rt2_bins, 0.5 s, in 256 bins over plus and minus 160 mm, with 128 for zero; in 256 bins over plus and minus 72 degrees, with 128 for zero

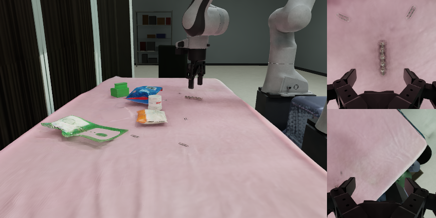R 379 -433 330, 0 -1 -100, -73 -68 0, 85. L 407 -92 65, 0 -1 -100, -46 -89 1, 85. Camera 470 911 266, 7 -95 -30, -100 -8 0

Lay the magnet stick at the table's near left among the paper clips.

0 128 128 128 128 128 128 0 128 127 115 128 128 128 0
